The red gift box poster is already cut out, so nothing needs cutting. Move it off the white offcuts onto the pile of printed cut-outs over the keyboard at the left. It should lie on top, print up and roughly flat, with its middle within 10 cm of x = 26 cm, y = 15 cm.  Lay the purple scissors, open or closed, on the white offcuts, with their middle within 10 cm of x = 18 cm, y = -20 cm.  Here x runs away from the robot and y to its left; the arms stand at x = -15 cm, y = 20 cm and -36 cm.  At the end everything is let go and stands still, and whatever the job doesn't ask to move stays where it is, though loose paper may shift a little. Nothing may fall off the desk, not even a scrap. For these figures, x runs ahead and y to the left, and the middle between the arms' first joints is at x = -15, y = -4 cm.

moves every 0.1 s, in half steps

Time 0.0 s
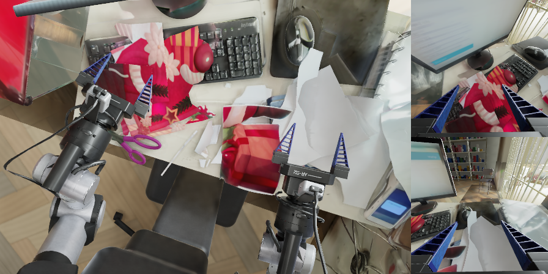C613 R533702180517524595598500483104e513694048 L427705211535558574589503455103e383700112

R491508473500502516489
R482514443497502532489
R491510456498502522493
R493508459499502520488
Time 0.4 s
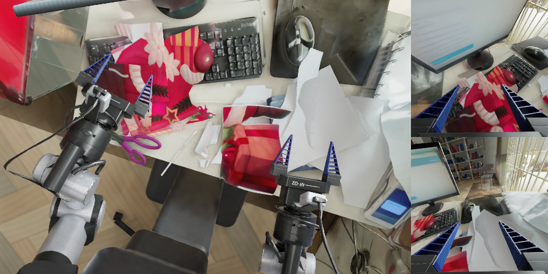C613 R529704172513528595597516482091e512691041 L427705211535558574589503455103e383700112

R484514444499502533489
R493512457499502520493
R493512457497504520488
R484512444497504532489
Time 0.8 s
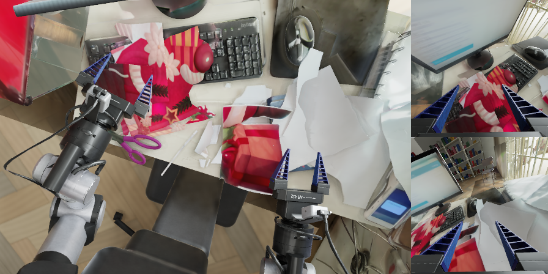C613 R526706162509531595591535480076e512686031 L427705211535558574589503455103e383700112

R491512458499502520493e514462454
R493512457499502520488e518456455
R480516443497502532488
R491514456496502522493
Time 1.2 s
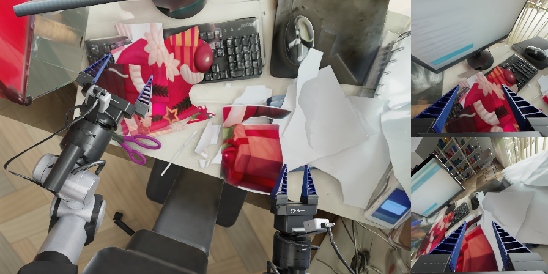C613 R524709154505533594583551478062e514677021 L427705211535558574589503455103e383700112

R491512458499502520488
R484514444499502533489
R490520454496502522493
R490520454494502521488
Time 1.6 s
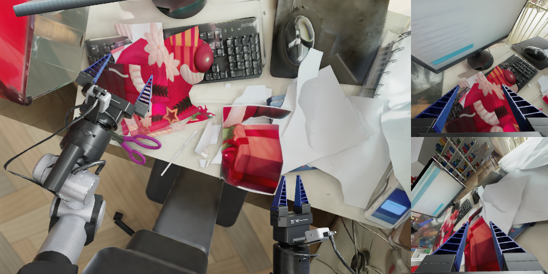C613 R521711144500534594572565477049e520664014 L427705211535558574589503455103e383700112

R480516443497502532489
R487520455496500522493
R488522453494500521490
R482520443497502532491
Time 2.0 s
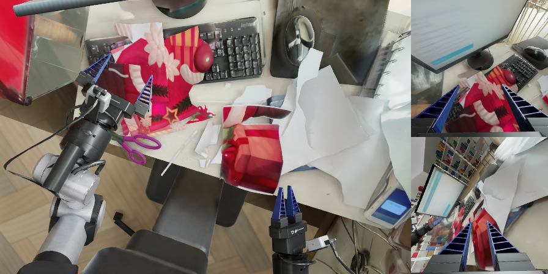C613 R518712135494533594558578476034e533649014 L427705211535558574589503455103e383700112

R486524453494502523495
R486528453494500523495
R482524443497502532495
R486526453497500520500
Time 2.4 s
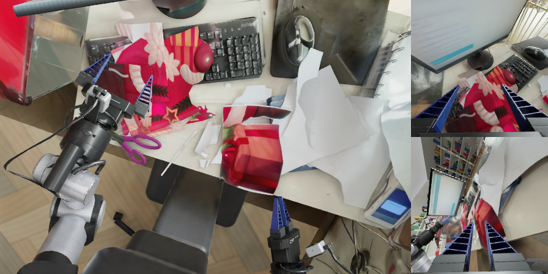C613 R515716126489533594542587474028e545639021 L427705211535558574589503455103e383700112

R488524459497500518500
R486522459500502525500
R487528455496502522500
R495518474497500512500
